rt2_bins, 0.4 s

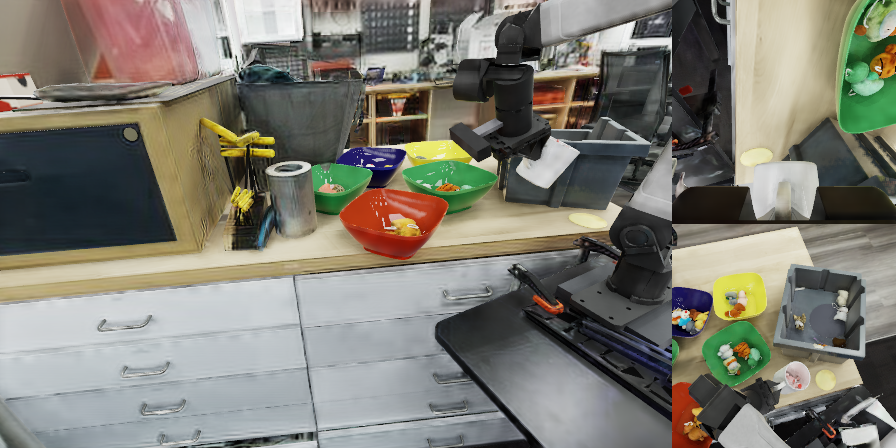R 241 -42 177, 15 -43 -89, 96 -15 23, 10. Camera -182 564 386, 82 -33 -48, -41 -91 -6

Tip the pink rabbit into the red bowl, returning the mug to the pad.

0 144 159 141 152 118 115 255
